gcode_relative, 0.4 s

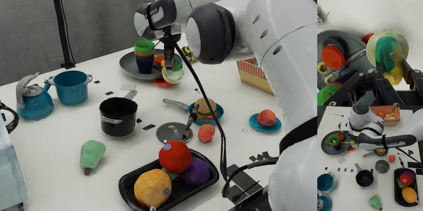R 807 -291 111, 25 -18 -95, -75 59 -30, 36. Camera -101 368 698, 68 -46 -57, -56 -83 0

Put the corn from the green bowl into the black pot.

G91 G1 X-7.9 Y19.1 Z12.0 A1.1 B0.4 C-2.5 S0.4
